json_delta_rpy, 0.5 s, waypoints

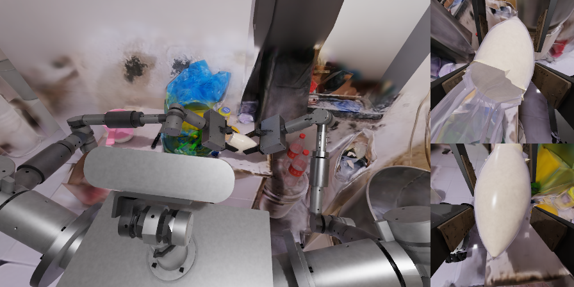R 474 -132 378, 11 73 -67, 99 -4 12, 78. L 474 -72 385, 26 -69 -68, -96 -12 -25, 75. Camera -116 -74 982, 68 10 -72, 14 -99 0

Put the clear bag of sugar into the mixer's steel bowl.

{"right": {"position": {"x": 0.9, "y": 9.1, "z": -8.5}, "rotation": {"roll": 0.0, "pitch": 0.2, "yaw": 0.0}}, "left": {"position": {"x": -2.9, "y": -1.3, "z": 1.1}, "rotation": {"roll": -0.1, "pitch": 0.0, "yaw": -0.3}, "grip": 0.72}}
